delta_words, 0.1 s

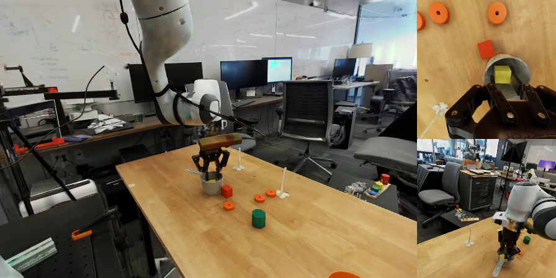R -5 367 686, 1 100 1, -95 2 -30, 40. Camera 425, -2 31 95, 100 5 0

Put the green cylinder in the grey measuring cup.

R left 6 up 50 near 11 tipleft 1 close 1
